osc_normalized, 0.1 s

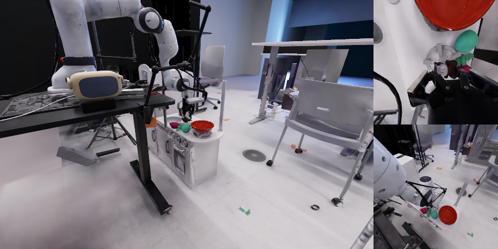R 601 20 58, -1 -2 -100, -100 -7 1, 55. Camera -37 -971 526, 49 77 -40, 84 -54 0

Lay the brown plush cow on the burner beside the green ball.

[0.000, -0.001, -0.017, 0.000, 0.000, 0.000, 0.66]
